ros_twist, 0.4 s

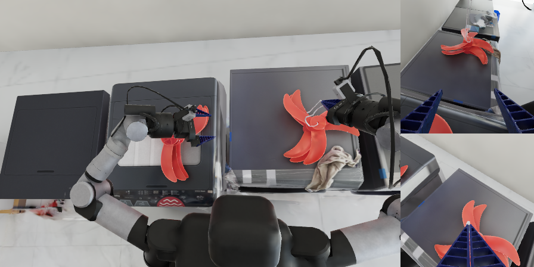R 474 -303 342, 57 43 -70, 63 -78 3, 3. L 398 86 311, 15 -87 -47, -97 -23 11, 88. Camera 151 -13 1162, 24 16 -96, 4 -99 -15

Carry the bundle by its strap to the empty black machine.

right_twist: {linear: {x: 0.002, y: -0.107, z: 0.189}, angular: {x: 0.14, y: -0.09, z: -0.40}}
right_gripper: {position: 0.000}
left_twist: {linear: {x: 0.053, y: -0.178, z: 0.000}, angular: {x: -0.25, y: -0.15, z: -0.02}}
left_gripper: {position: 0.075}
